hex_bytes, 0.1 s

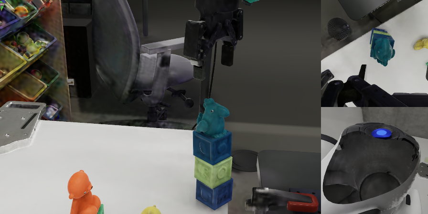R 96 280 752, 1 100 0, -63 1 -78, 88. Camera 569, 0 42 91, 100 0 0

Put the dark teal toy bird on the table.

7FC7F0831800800800000
